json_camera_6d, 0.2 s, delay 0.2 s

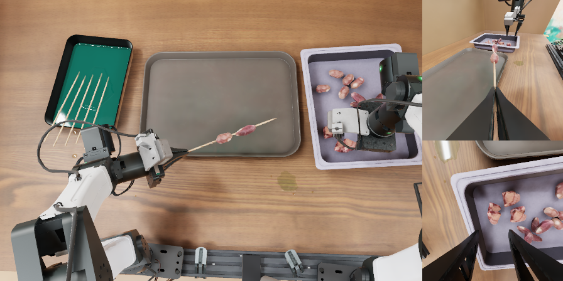R 338 -6 812, -4 29 96, 8 -95 30, 48. L -65 29 808, 90 -23 38, 35 89 -30, 3. Camera 880, -4 -30 -95
{"right": {"position": [0.338, -0.006, 0.812], "rotation": [-0.996, -0.088, -0.011, 0.080, -0.952, 0.296], "gripper": 0.048}, "left": {"position": [-0.065, 0.029, 0.808], "rotation": [0.263, -0.402, -0.877, 0.354, 0.886, -0.300], "gripper": 0.003}}

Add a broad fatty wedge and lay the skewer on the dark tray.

{"right": {"position": [0.339, -0.004, 0.819], "rotation": [-0.995, -0.060, 0.079, 0.081, -0.951, 0.297], "gripper": 0.049}, "left": {"position": [-0.065, 0.030, 0.808], "rotation": [0.263, -0.402, -0.877, 0.355, 0.885, -0.300], "gripper": 0.000}}
